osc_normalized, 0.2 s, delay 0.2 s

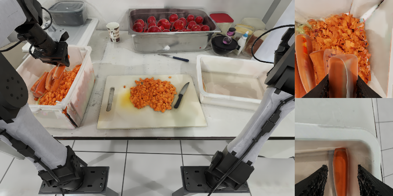R 297 -563 89, -35 -34 -87, -93 19 31, 45. L 376 318 186, 31 -2 -95, -3 -100 1, 28. Camera -82 -2 562, 61 -1 -79, -1 -100 1

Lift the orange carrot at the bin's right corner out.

[0.002, -0.001, 0.004, 0.000, 0.000, 0.000, 0.02, 0.000, -0.006, -0.012, -0.009, 0.011, 0.000, 1.00]
